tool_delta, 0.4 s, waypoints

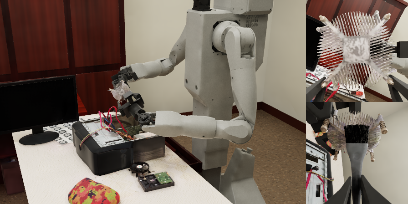R -189 546 1699, -12 9 -99, -46 -89 -3, 13. L -139 576 1620, -50 -24 83, 82 -43 37, 82. Base. Head 0 48. Camera 881, 0 34 94, 100 0 0

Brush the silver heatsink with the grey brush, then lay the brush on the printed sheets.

R489502517501500501487 L501500500500499499488
